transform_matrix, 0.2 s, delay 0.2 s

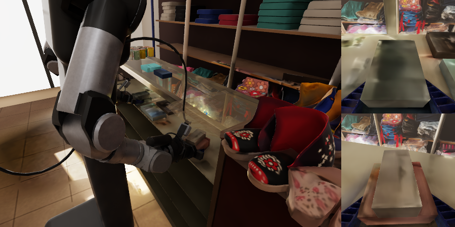R 297 -194 24, 89 28 -35, 30 -95 0, 96. L 316 387 24, 94 -1 -35, -1 -100 0, 86. Camera -163 -675 553, 50 72 -49, 82 -57 0
right matrix: 0.331 0.299 0.895 0.297 0.100 -0.954 0.282 -0.194 0.938 -0.004 -0.346 0.024; gripper: 0.096
left matrix: 0.346 -0.011 0.938 0.316 -0.001 -1.000 -0.011 0.387 0.938 0.003 -0.346 0.024; gripper: 0.086

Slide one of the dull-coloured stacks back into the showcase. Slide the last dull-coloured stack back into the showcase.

right matrix: 0.332 0.299 0.894 0.296 0.098 -0.954 0.283 -0.196 0.938 -0.006 -0.347 0.021; gripper: 0.055
left matrix: 0.347 -0.031 0.937 0.316 -0.010 -1.000 -0.030 0.381 0.938 0.001 -0.347 0.022; gripper: 0.045
